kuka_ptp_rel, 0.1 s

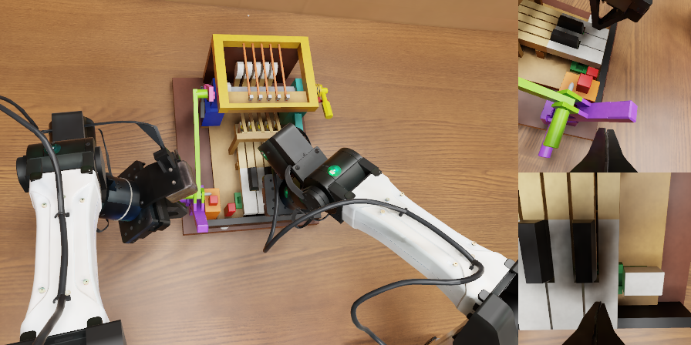R joints 38 111 82 -56 4 35, 317 -24 86, 15 2 -99, 5 -100 -1, 0. L joints 9 98 69 -71 49 83, 281 161 155, -1 -77 -64, -94 -21 27, 0. Camera 140 206 860, 27 -23 -93, -6 -97 23

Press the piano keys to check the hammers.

L: PTP_REL {A1 0.01, A2 -0.03, A3 0.02, A4 0.12, A5 -0.01, A6 0.05}
